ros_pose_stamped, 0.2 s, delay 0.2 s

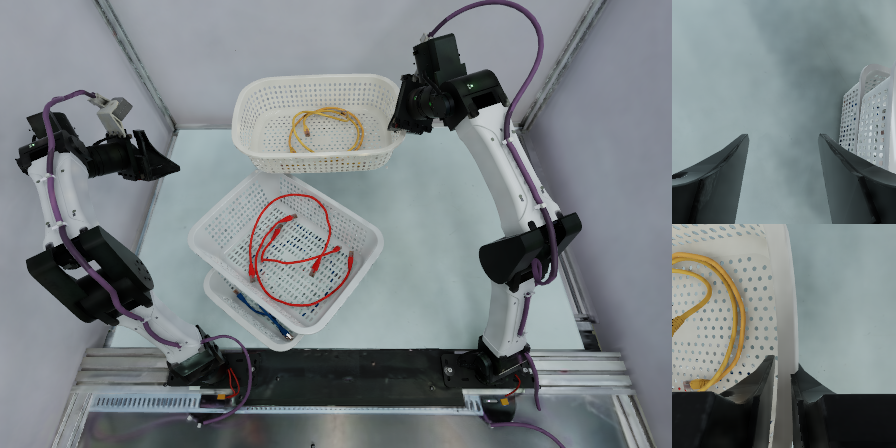R 450 -98 306, 68 26 -69, 1 -94 -35, 11. L 394 413 248, 69 -53 -49, -41 -84 34, 58. Camera -123 15 854, 51 2 -86, 1 -100 -2
right_pose: {position: {x: 0.4497, y: -0.0981, z: 0.3061}, orientation: {x: -0.916, y: 0.059, z: -0.359, w: 0.167}}
right_gripper: {position: 0.0113}
left_pose: {position: {x: 0.3941, y: 0.4131, z: 0.2481}, orientation: {x: 0.856, y: -0.110, z: 0.436, w: 0.256}}
left_gripper: {position: 0.0579}

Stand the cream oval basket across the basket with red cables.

right_pose: {position: {x: 0.3861, y: -0.0614, z: 0.3216}, orientation: {x: -0.914, y: -0.070, z: -0.336, w: 0.216}}
right_gripper: {position: 0.0000}
left_pose: {position: {x: 0.4013, y: 0.4167, z: 0.2513}, orientation: {x: 0.842, y: -0.116, z: 0.456, w: 0.263}}
left_gripper: {position: 0.0582}
